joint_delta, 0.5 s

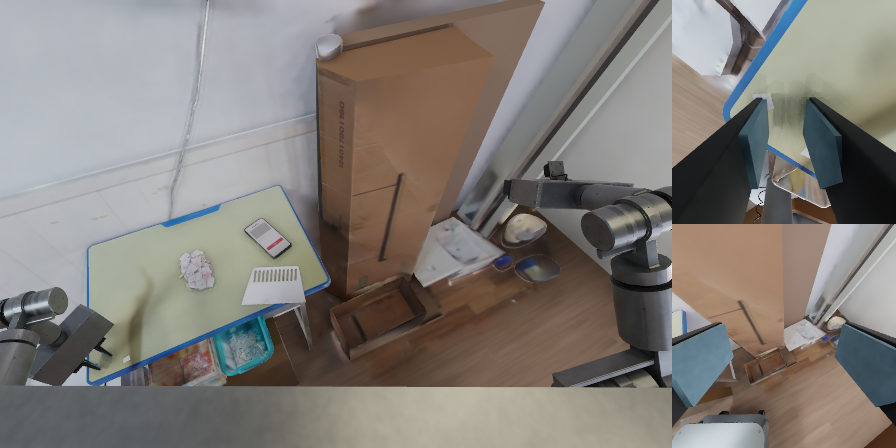R joints 129 -88 70 104 -1 -93 -159, 542 -399 374, 76 0 -65, -2 -100 -2, 82. L joints -93 -81 75 -79 -8 85 -51, 296 589 24, 0 -1 -100, 92 -39 0, 26. Torso joints 111. Base. Camera 73 0 851, 62 0 -79, 0 -100 0

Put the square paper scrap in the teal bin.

L503502465506500497500501 B500500500
